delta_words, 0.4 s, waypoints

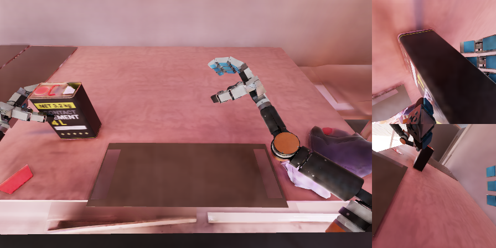R 115 392 532, -83 56 3, -13 -15 -98, 137, tips -101 -35 149, -160 -195 131, -132 -216 127, -103 -234 125. L -538 498 534, 80 59 10, -20 10 98, 83, tips -102 41 146, -126 157 144, -91 162 142, -55 163 136. Base. Head 0 47. Camera 642, 0 73 68, 100 -1 0

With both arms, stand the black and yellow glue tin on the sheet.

R right 0 tipaway 0 open 3t500500500i500500500m500500500r500500500 L right 156 down 1 away 5 ccw 1 close 4t500499500m500500500 E500499
